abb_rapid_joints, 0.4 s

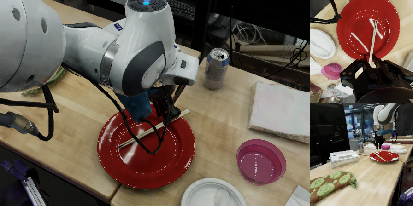R joints 13 -12 0 -146 -8 139 26, 448 89 87, 8 -6 -99, 13 99 -5, 29. Camera 142 -252 719, 39 48 -78, 78 -63 0
MoveAbsJ [13.2,-11.7,-0.4,-146.4,-7.9,139.1,25.7], vmax, fine, tool0;
g_MoveTo 29.1;

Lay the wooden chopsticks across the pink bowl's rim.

MoveAbsJ [14.3,-12.9,0.6,-148.5,-5.5,141.9,28.5], vmax, fine, tool0;
